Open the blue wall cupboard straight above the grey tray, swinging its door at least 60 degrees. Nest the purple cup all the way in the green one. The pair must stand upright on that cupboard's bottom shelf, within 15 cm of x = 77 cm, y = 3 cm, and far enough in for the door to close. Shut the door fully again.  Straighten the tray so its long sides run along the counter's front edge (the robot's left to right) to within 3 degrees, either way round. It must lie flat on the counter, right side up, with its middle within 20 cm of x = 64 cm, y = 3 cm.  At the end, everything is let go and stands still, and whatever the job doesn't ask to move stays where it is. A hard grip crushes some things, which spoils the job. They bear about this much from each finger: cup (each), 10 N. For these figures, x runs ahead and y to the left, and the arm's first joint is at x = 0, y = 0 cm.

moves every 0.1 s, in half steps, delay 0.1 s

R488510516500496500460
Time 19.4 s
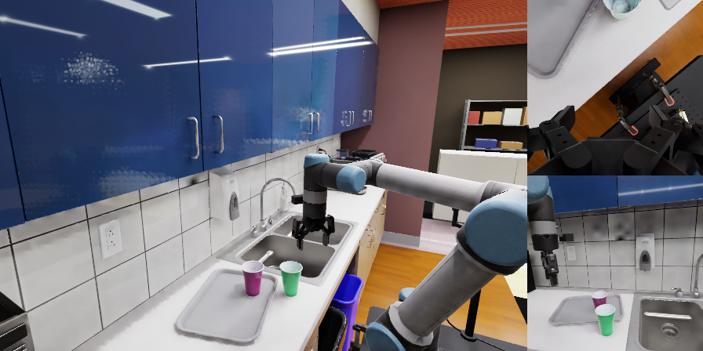C513 R537615479500600499593500536085

R476520532499492502460
R451538562497486505460
R435550580497482505462
R420564599495478505478
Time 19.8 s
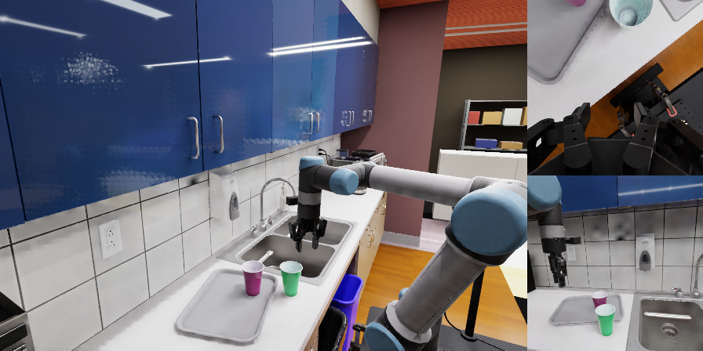C513 R531619487498600498591503541047

R417566604495476505487
R416566607495474505500
R417566604495474505500
R417568604496476507500
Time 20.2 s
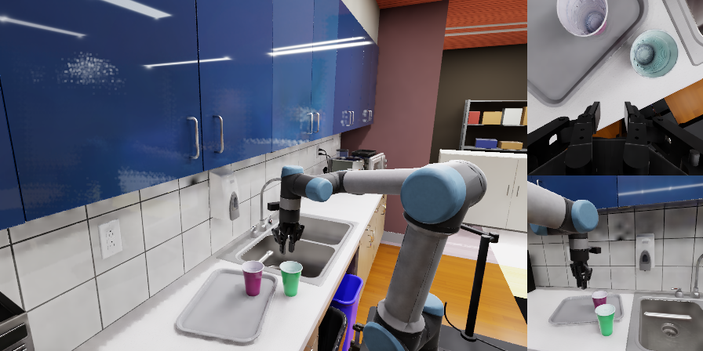C513 R516630506495600495583507555029

R418570606496476507500
R422568599495478505500
R428566591495478505500
R448552566497484503500
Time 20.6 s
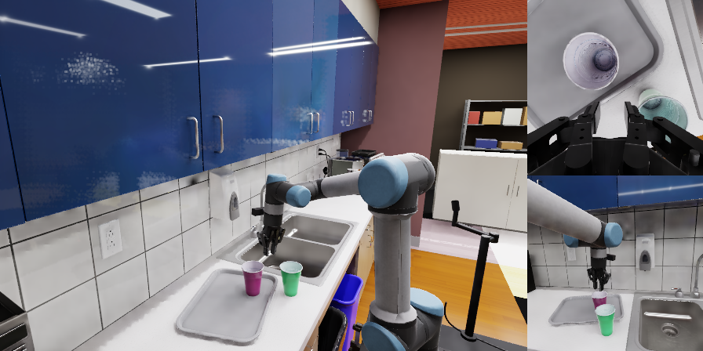C513 R501642525491599492574512567029

R465540547497488503500
R485520521
R494510508
hold
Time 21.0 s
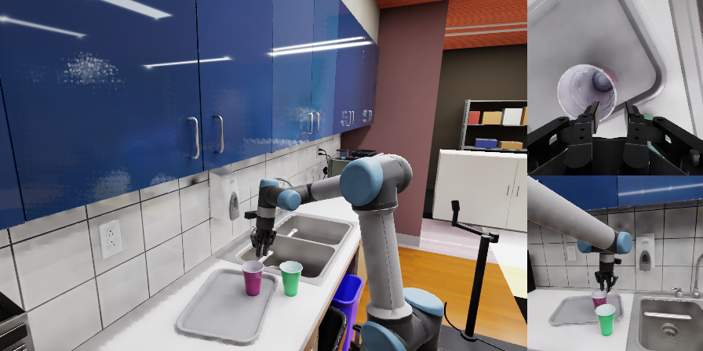C513 R495648533490599490569514571029

R502504499
R502504499
hold
R498518501
R494532502
R492550500
R493560496
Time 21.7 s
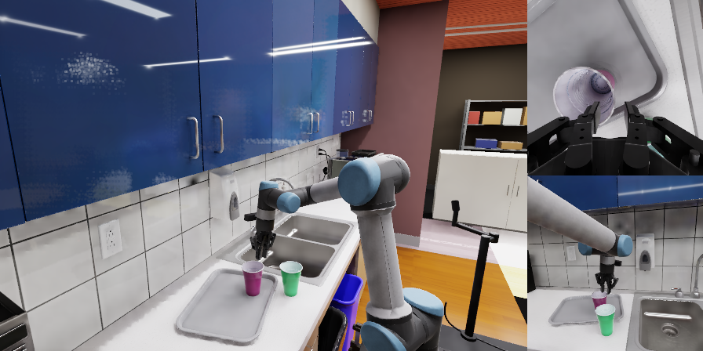C513 R494652533490599490569514571029

R493566491
R493564491
R493552491
R496542493
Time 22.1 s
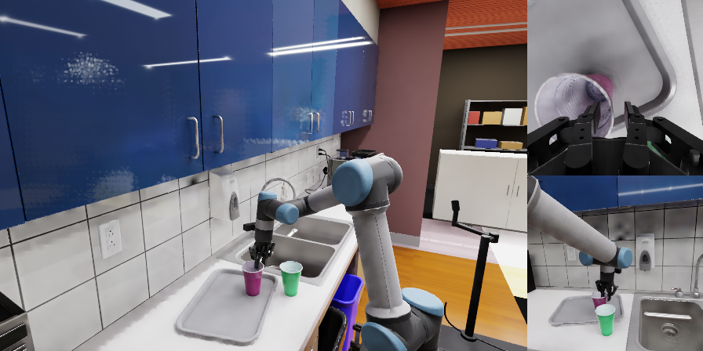C513 R493662533490599490569514571029

R498522492
R498510494
R499502496500500500476
R499502496500500500476
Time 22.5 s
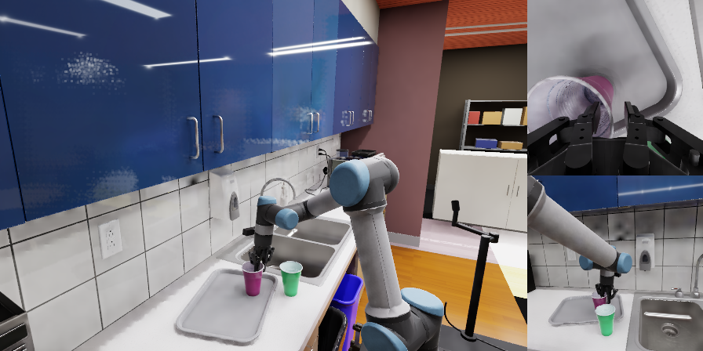C513 R493666532490599490569514571028

R499502496500500500478
R499502496500500500494
hold
hold
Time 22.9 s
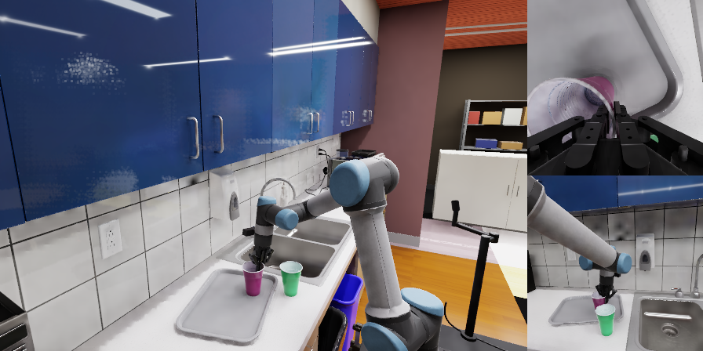C513 R492666532490599490569514571005

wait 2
R500478500
R500458500
R504430501
R509418502
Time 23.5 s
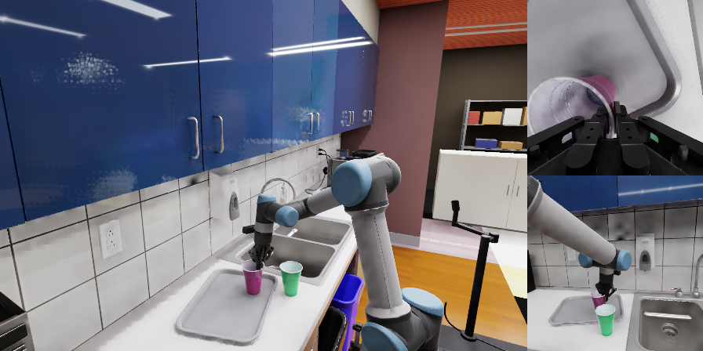C513 R493662532490599489569514571005

R521392502
R530376504
R551378504
R564392505
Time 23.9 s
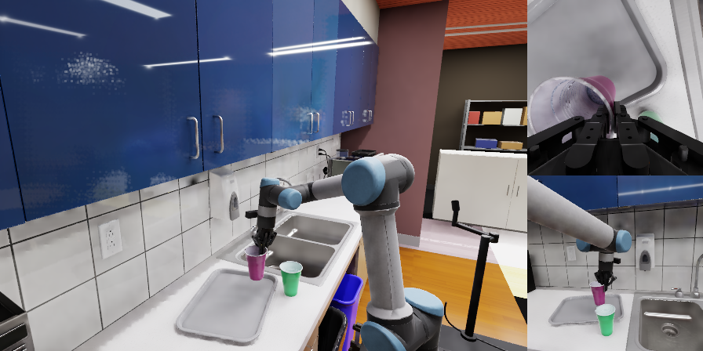C513 R497644531491599489569514571005

R597428506
R620454506
R630480505
R621488503
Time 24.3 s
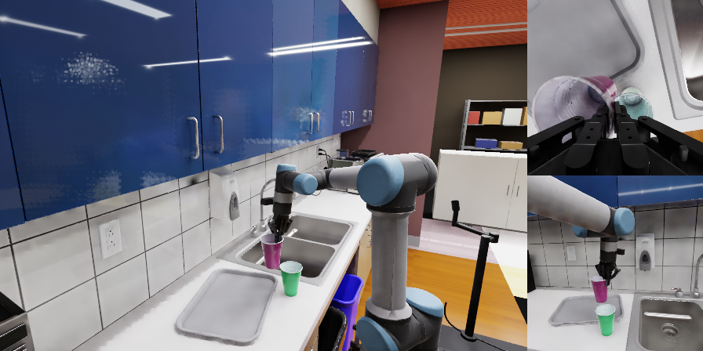C513 R514633532490599489569514571006

R590494504
R565494503
R530496502
R515496500
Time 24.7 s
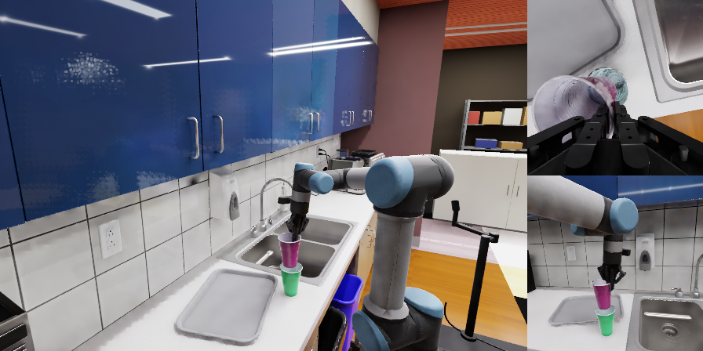C513 R529632532490599490569514571006

R504496501
R504496501
R502498501
R502496501
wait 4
R500514500
R502530499
R502558499
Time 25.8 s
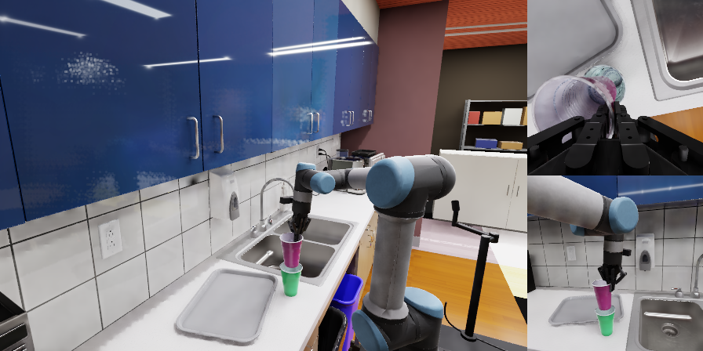C513 R531633532490599490569514571006

R502574501
R500578500
R502570499
R502560499
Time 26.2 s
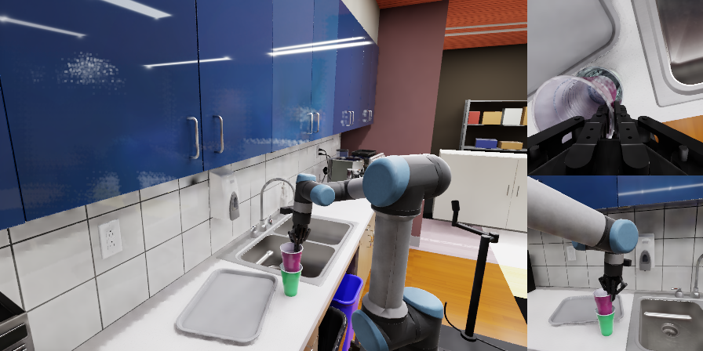C513 R531644533490599490569514571006

R502556499
R500546500
R499542498
R499526498
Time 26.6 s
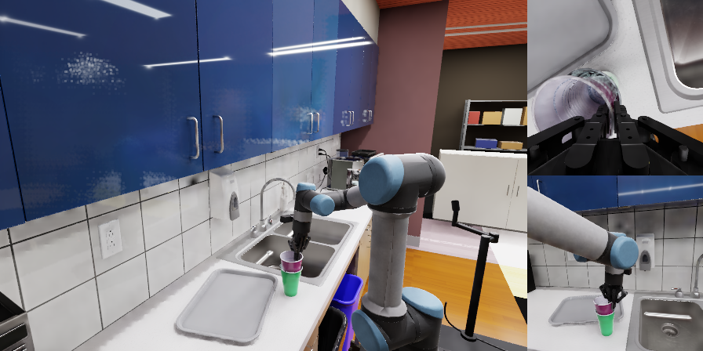C513 R531653533490599490569514571006

R499516498
R499506498499500498523
R499506498499500498523
R499504498500500500522
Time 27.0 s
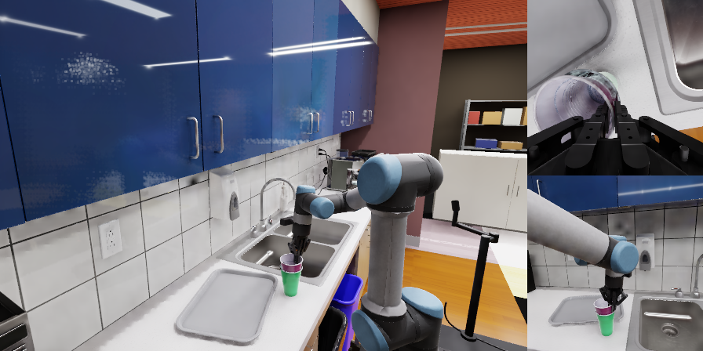C513 R531655533490599490569514571013

R500502500498500501509
hold
hold
hold
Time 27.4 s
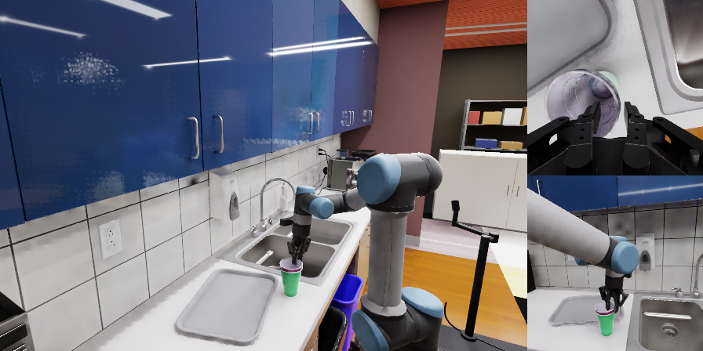C513 R531655532490599490569514571029

hold
R502478501
R504456505
R496440499
R487440491502498499500
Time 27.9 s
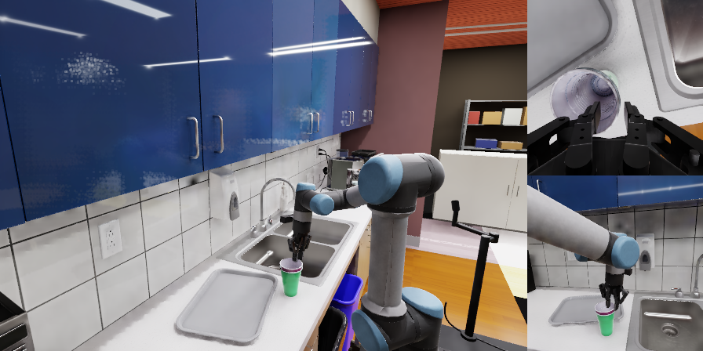C513 R531651533491599489569514571029

R458460462504492499500
R436478441504486499500
R410494415506482498500
R399498408506480498500
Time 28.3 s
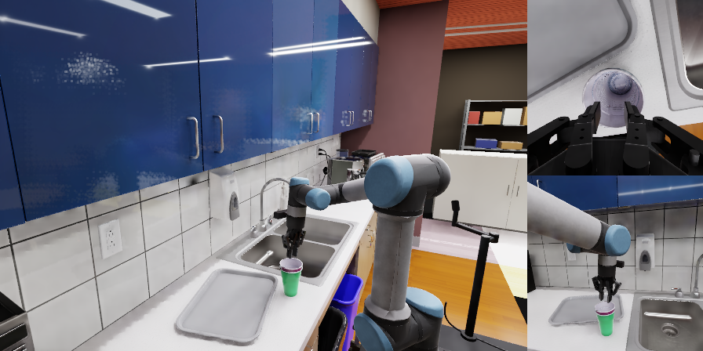C513 R523645525492599490565513575029

R391500402506478498500
R391502402505478496500
R393510401505480496500
R393518401505480496500
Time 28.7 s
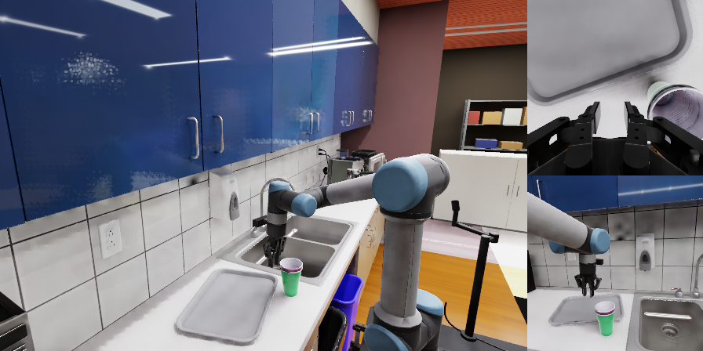C513 R504646507495600493554509584029

R394534405504480499521
R395542407506478498521
R397554408506480498520
R400556410505480496507
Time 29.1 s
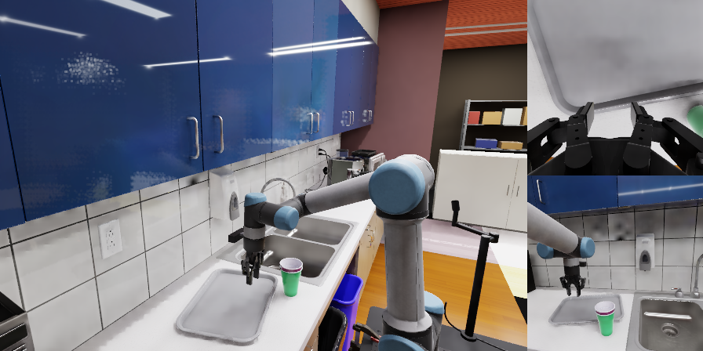C513 R485652490497600495543505590046

R400560410503480497500
R400560412503480497500
R405556414504482499500
R411554421506484498500
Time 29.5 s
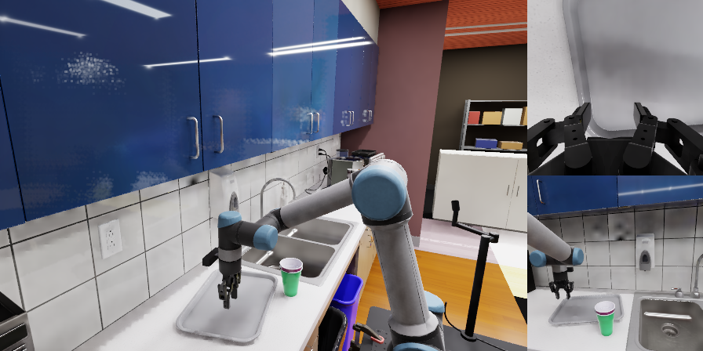C513 R467663473499600498531502595050

R436540441504486499500
R453528459502490499500
R478512481
R489504491
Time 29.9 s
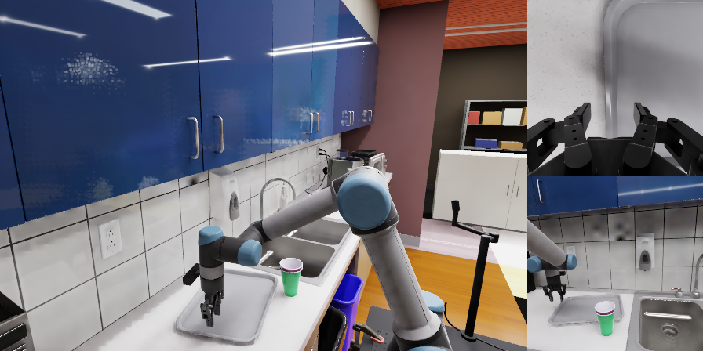C513 R456670463500600500523500597050

hold
hold
R499518498
R499534498
R499554498
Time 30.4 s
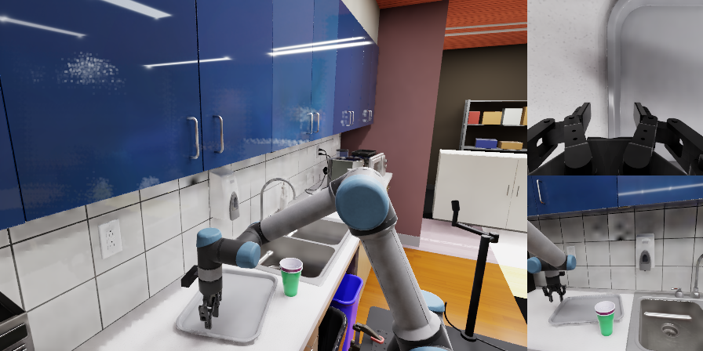C513 R455672463500600500523500597050

R499560498
R499558498
R502548499
R502526499499500498460
